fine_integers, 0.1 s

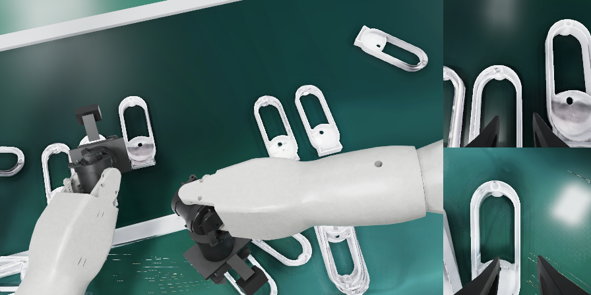R 357 -67 67, -32 -17 -93, -45 90 -1, 36. L 658 117 55, 62 1 -79, 1 -100 0, 31. Camera 166 -3 1008, 42 -11 -90, -25 -97 0
35729,-6692,6663,6358,-27109,1288,3552,65846,11653,5503,-29653,-210,-10241,3091

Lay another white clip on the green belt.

34255,-7361,3034,6232,-26910,1202,3591,64470,13172,10052,-29162,-101,-11730,3619
